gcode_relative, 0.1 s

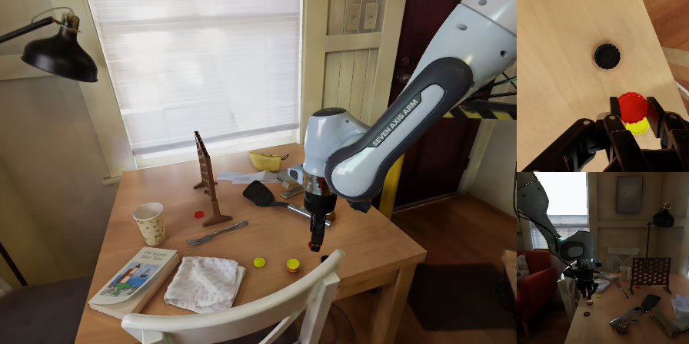R 558 -20 82, 3 2 -100, -28 96 1, 31. Camera 422 516 584, 42 -78 -47, -89 -45 -6

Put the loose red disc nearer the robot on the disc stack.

G91 G1 X7.4 Y7.9 Z-0.3 A-0.1 B-0.1 C0.0 S0.0
